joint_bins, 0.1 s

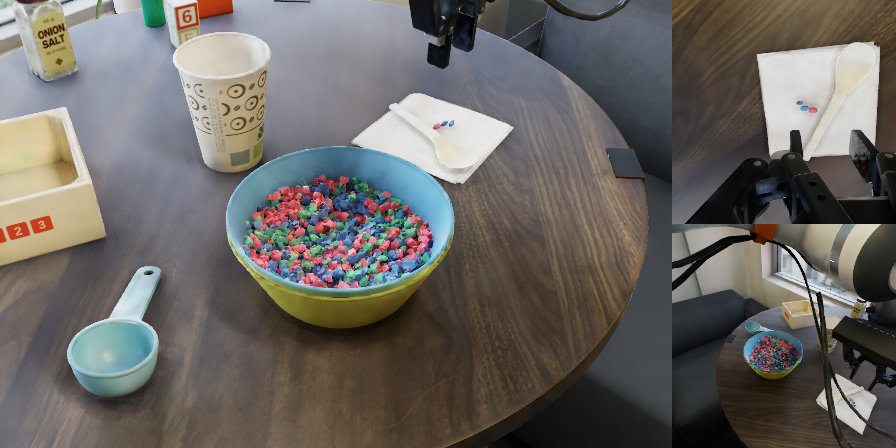R joints -12 25 -7 -84 4 111 -29, 661 -209 99, 3 0 -100, -15 99 0, 41. Camera 231 315 442, 57 -50 -65, -66 -75 0

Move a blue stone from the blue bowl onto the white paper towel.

128 128 128 128 128 128 128 118
